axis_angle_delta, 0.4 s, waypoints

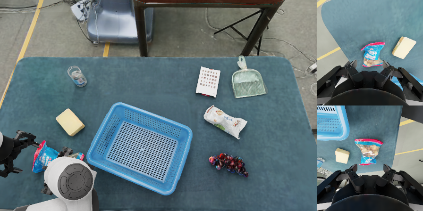R 302 336 154, 15 56 -81, -96 26 1, 85. L 334 439 149, -7 -15 -99, 91 -41 0, 84. Camera 236 -21 862, 40 2 -92, 4 -100 -1

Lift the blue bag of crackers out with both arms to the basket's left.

done
